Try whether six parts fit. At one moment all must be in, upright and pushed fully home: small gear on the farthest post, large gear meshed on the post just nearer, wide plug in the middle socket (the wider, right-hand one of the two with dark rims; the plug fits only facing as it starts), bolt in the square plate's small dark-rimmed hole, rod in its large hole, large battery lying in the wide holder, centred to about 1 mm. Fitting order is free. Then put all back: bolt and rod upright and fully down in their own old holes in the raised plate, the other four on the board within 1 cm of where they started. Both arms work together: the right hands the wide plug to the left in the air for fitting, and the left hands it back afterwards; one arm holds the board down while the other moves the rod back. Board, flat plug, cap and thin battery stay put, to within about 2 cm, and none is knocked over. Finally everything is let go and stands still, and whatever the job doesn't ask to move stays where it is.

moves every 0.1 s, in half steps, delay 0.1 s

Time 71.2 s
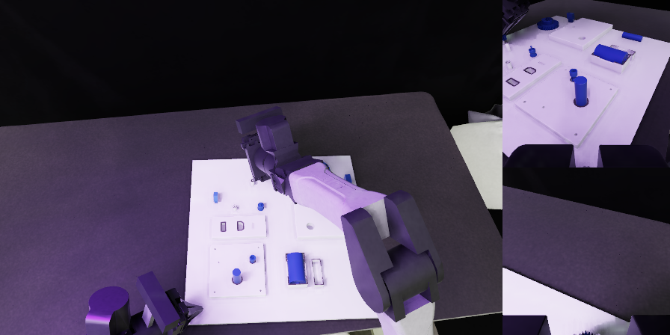C555 R505691387467561572591500541018 L478695305575538553558499419000

R500510500487500496490 L497510493
R502508498487500494490 L497508495
R502506498487500494490 L497510495
R502506498487500494490 L497510495
R502506498487500494490 L497510495
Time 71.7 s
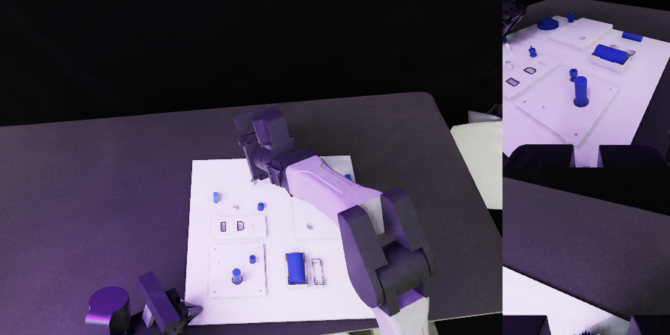C555 R505692387469566568591501541018 L478695305575538553558499419000

R502506498487500494490 L497508495
R502506498487500494490 L497508495
R502508498489500496490 L497510495
R502510498492500497490 L497510493
R502508498 L497510493
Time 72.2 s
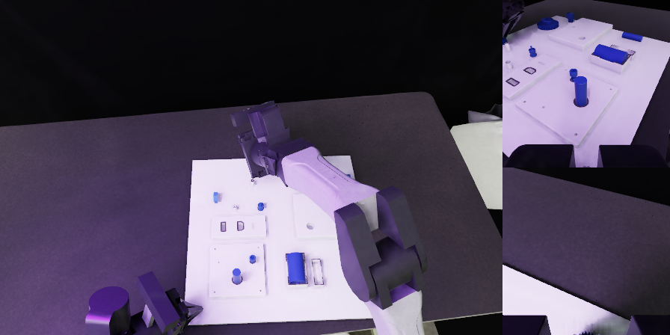C555 R504693387471572563591501541018 L478695305575538553558499419000

R502502498 L497510493
L497510493
L497508493
L497510493
L497508493
L497510493
